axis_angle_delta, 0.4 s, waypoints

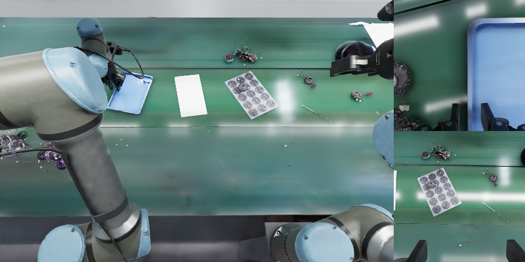R 375 -372 433, 49 1 -87, 2 -100 0, 88. L 638 344 26, 0 0 -100, -22 -98 0, 28. Camera -2 2 872, 45 -1 -89, -1 -100 1

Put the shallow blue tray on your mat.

left position: 0.0 0.0 -0.5; rotation: 0.68 -0.71 0.17 0.1; gripper: 2.8
